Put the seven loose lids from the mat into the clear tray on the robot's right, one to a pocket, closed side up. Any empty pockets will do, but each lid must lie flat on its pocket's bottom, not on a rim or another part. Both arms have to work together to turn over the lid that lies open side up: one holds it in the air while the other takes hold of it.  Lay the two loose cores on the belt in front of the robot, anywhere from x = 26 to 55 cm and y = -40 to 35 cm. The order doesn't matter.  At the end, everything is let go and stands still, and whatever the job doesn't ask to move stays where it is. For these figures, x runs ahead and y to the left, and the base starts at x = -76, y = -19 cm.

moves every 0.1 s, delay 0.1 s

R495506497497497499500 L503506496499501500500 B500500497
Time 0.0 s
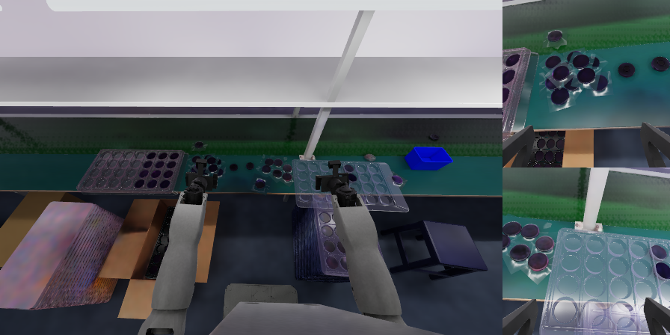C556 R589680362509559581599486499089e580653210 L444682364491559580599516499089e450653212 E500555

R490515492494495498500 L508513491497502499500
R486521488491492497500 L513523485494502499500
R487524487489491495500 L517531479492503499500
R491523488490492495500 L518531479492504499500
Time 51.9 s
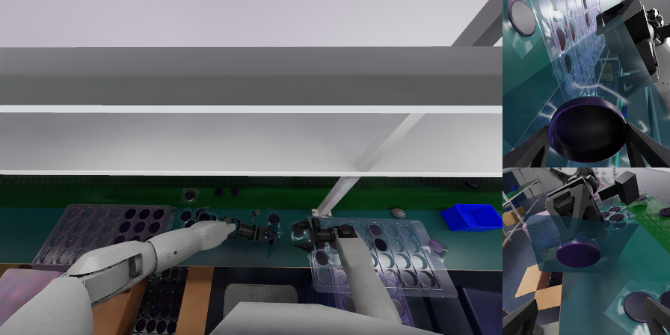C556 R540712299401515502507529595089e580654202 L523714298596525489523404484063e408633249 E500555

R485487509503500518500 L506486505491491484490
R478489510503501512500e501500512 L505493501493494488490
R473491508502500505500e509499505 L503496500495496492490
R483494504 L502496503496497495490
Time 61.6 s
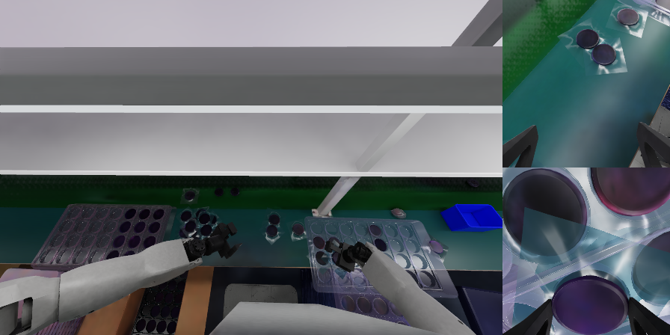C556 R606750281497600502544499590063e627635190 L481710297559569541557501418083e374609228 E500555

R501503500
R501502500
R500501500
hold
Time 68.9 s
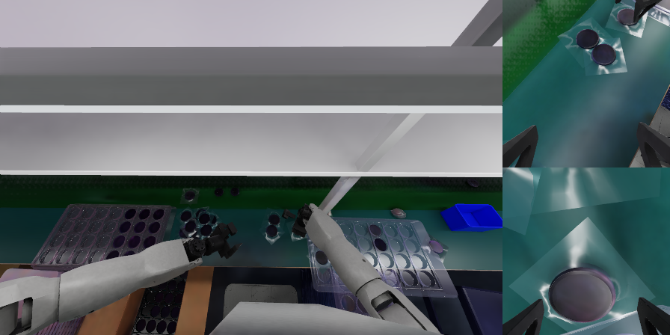C556 R562750319499600501544499590079e590652223 L481710296559569541557501418083e374609228 E500555

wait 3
R500502497
R500505494
R500509494
R499511496
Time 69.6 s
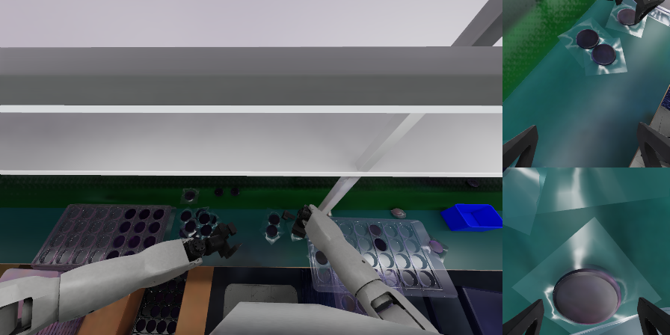C556 R562751318499600501544500590079e589652223 L481710296559569541557501418083e374609228 E500555

R500506499500501500472
R500501501500501500472e494501498
R501500501500500500484e495501498
R499500500500500501489
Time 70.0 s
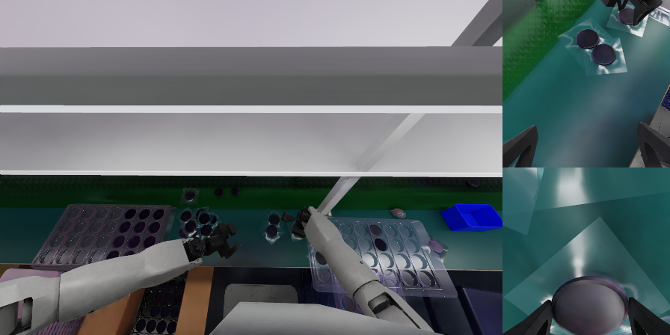C556 R562753317500600501544499590063e588652222 L481710296559569541557501418083e374609228 E500555

R498500499500500501489
R499500499500500500489
R501491500
R501481501
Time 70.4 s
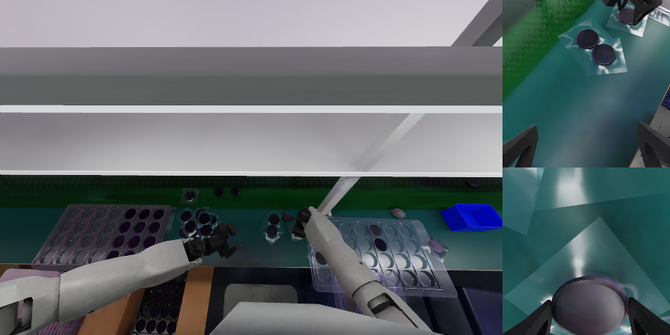C556 R562753317499600500544500590063e588652221 L481710296559569541557501418083e374609228 E500555

R510467499501501501490
R523457498502503501490
R538471494503505501490e522497474
R544490492503506502490e513498474
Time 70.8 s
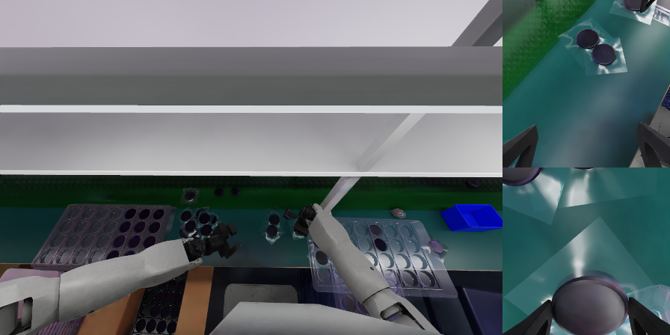C556 R566738317495600504548499588063e594652215 L481710296559569541557501418083e374609228 E500555

R540502487502506503490
R522504485500503503490
R525503488501503502490
R531500492503504503490
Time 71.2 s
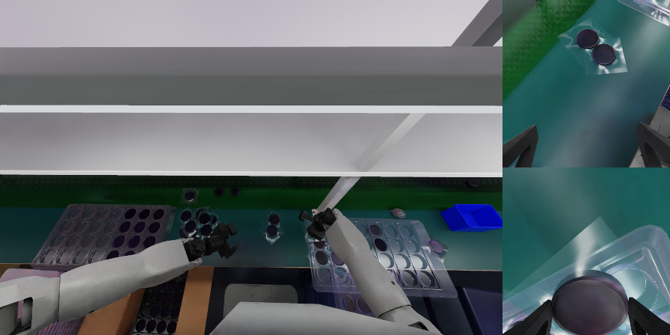C556 R578741310491600504553501585063e598651207 L481710297559569541557501418083e374609228 E500555

R540498494504506503490
R534500494502505501490e504498487
R529502490501504502490e503498487
R528502490502505504490
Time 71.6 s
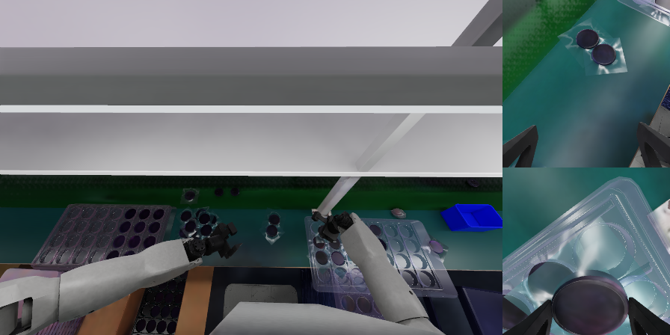C556 R594739310490599510560498580063e601650202 L481710297559569541557501418083e374609228 E500555

R531502489502506505490
R527502491502504502490
R526501492502504502490
R531500492502505503490
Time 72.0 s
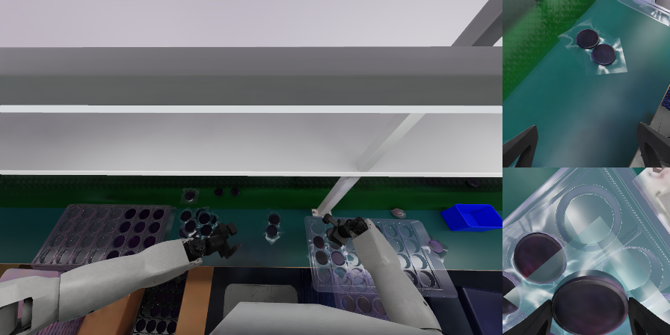C556 R602739307485598514564499577063e602649198 L481710296559569541557501418083e374609228 E500555

R539500491503506503490
R532501492502504502490
R527504491501503502490
R523506493501503502490
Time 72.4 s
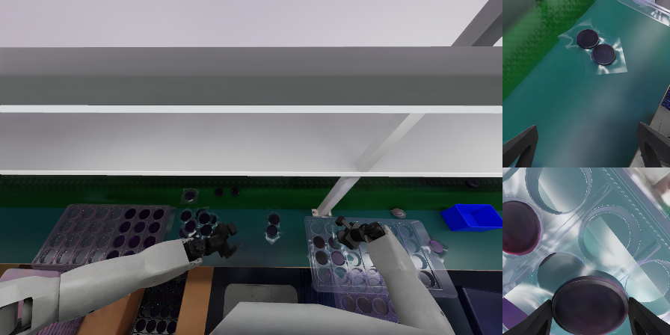C556 R615739304481596518569500572063e605648195 L481710297559569541557501418083e374609228 E500555

R524506493501503501490
R521505493501502501490
R516503495501502501490
R514502497
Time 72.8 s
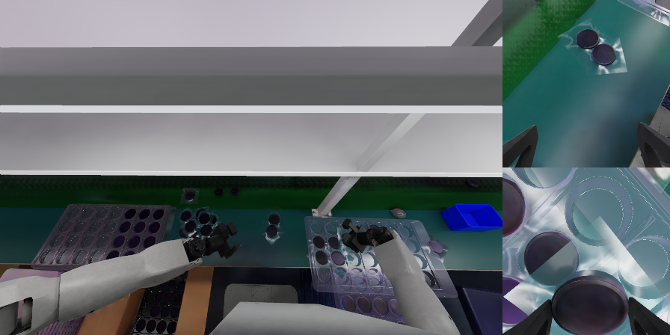C556 R621742301479596520572501570063e606647194 L481710296559569541557501418083e374609228 E500555

R510503498
R506505498
R505506498
R505506499
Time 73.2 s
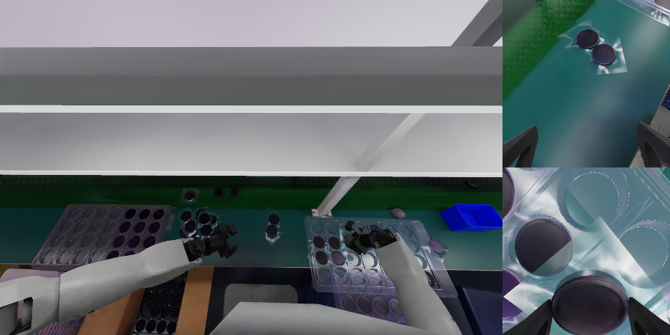C556 R624744300480596520572500569063e607647194 L481710296559569541557501418083e374609228 E500555

R504506500
R504506500
R502502501
R502499503
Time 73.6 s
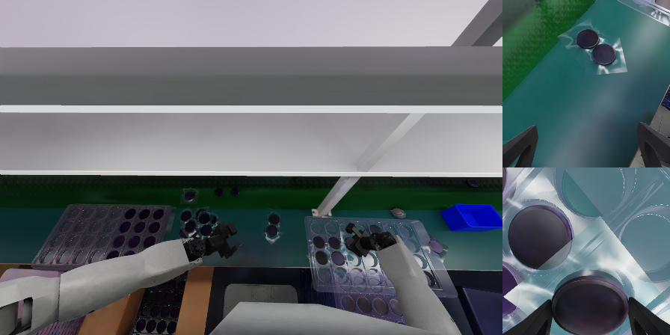C556 R625746298480596520572501569063e607647194 L481710296559569541557501418083e374609228 E500555

R502499502
R502499502
R501499503
R501499502
R501499502e505498500
Re505498500
R502499500
hold
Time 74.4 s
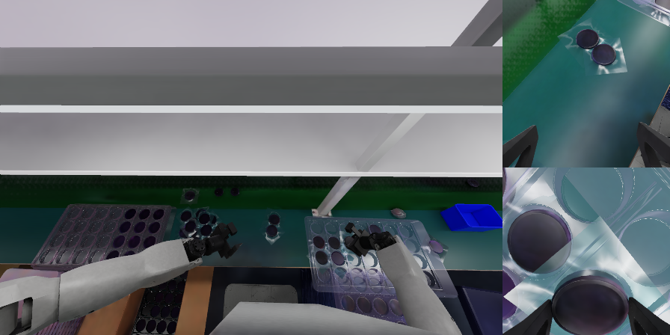C556 R625746299480596521572500569063e607647195 L481710296559569541557501418083e374609228 E500555

hold
R503498503
R504497505
R504500504
R503503501
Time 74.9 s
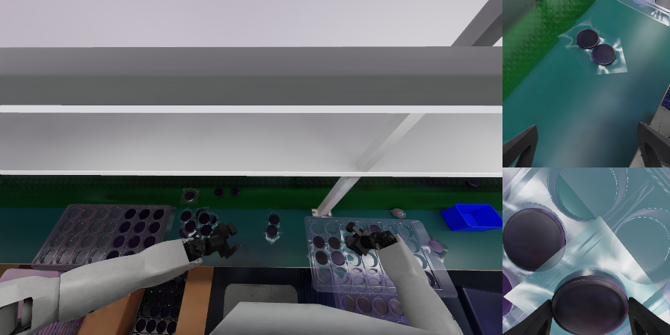C556 R626746300480596521572500569063e608647195 L481710296559569541557501418083e374609228 E500555

R502506499
R501507498
R502505499
R505503499
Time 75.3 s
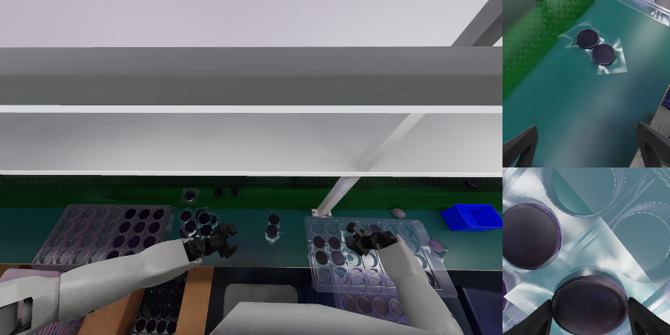C556 R627747300479596521572501569063e608647196 L481710296559569541557501418083e374609228 E500555

R507502497501499498490
R507502496501496498490
R507501497501492498490
R508500498501490497490
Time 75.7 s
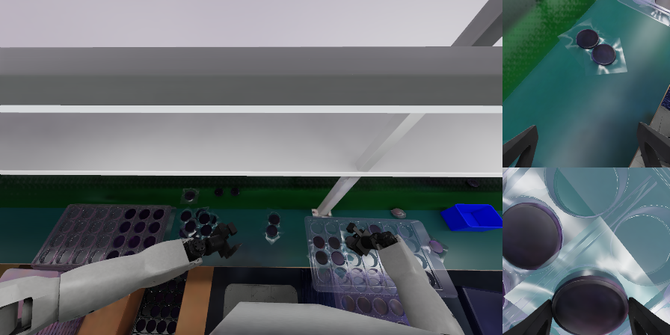C556 R627748300478595521568500573063e609646197 L481710296559569541557501418083e374609228 E500555

R507501498500489495490
R507501498500488494490
R507501499497489492490
R507502499494490490490
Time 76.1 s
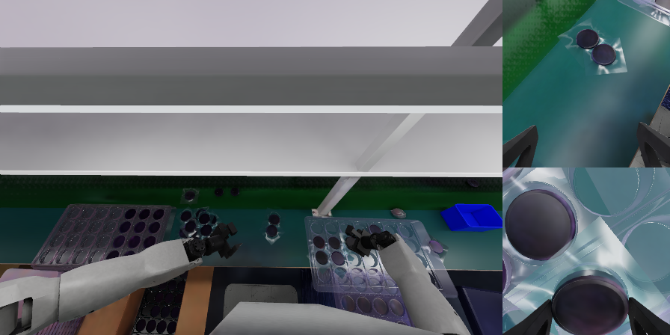C556 R627748299480596517555497583063e613645198 L481710296559569541557501418083e374609228 E500555

R508502499493492488490
R507501500493493488490
R505501501493494489490
R506501502493495489490
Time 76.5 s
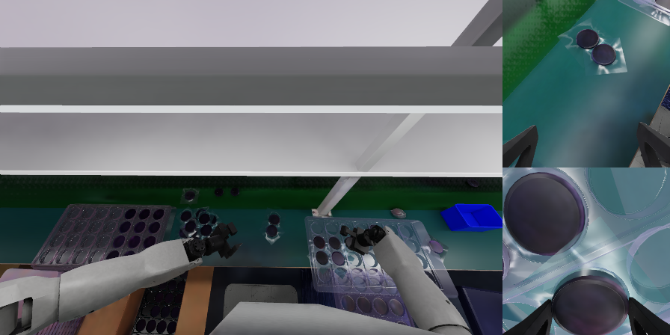C556 R627749299493600506545498589063e615644201 L481710296559569541557501418083e374609228 E500555

R506502500496497493490
R505502501499499497490
R502501501
R500501501
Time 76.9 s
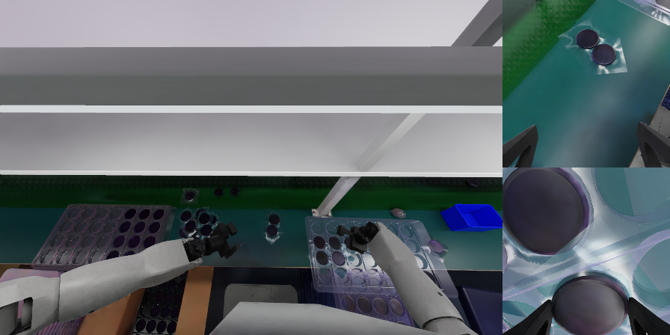C556 R627750299498600501542500591063e616644204 L481710296559569541557501418083e374609228 E500555

hold
R501502499
R501502499
R501502499
R501502499
R501502499
R502501500
R502501499
R502501500500500500514
R502501500500500500514
R501501499500500500511
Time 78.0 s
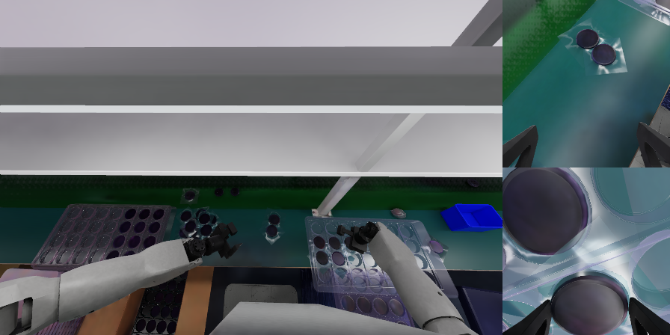C556 R628750300499600502543499590074e616644204 L481710296559569541557501418083e374609228 E500555

hold
R499500498
R499501498
R499501498
R499491498
R499482498
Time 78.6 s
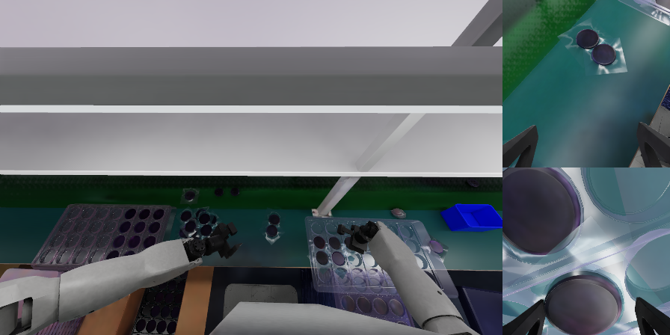C556 R628749300499600502542499591075e617643204 L481710296559569541557501418083e374609228 E500555

R488480502499496500500
R476479513501491500500
R468481518501489500500
R465486520502489501500
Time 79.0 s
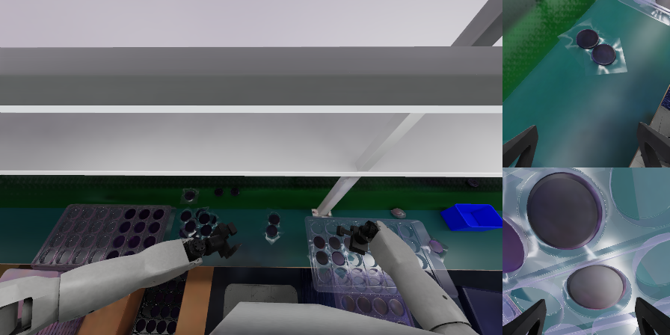C556 R622743299501600499534500594075e618642202 L481710296559569541557501418083e374609228 E500555

R464492520502488501500
R463495520501487501500
R472496516500491501500
R471495517501492502500
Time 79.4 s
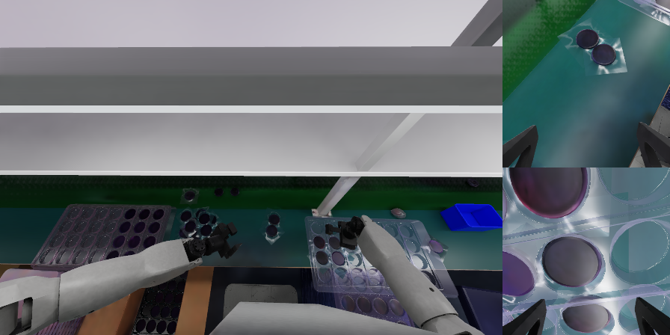C556 R609743304501600500518500598075e617643206 L481710296559569541557501418083e374609228 E500555

R468495517501489501500
R462496519501487501500
R469496516501491502500
R470495517501492502505
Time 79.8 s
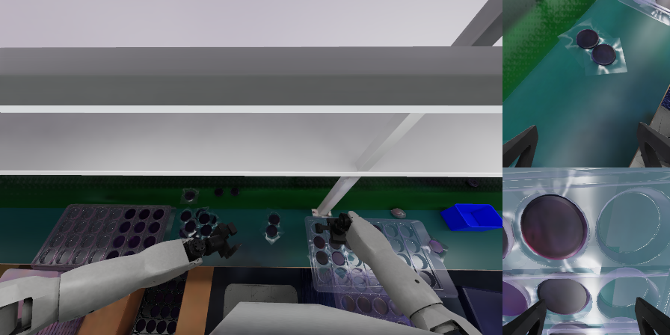C556 R599742308500600500505500600075e615644210 L481710296559569541557501418083e374609228 E500555

R468495517501489501505
R461496518500487501500
R470495517501492501500
R470495517501492501500
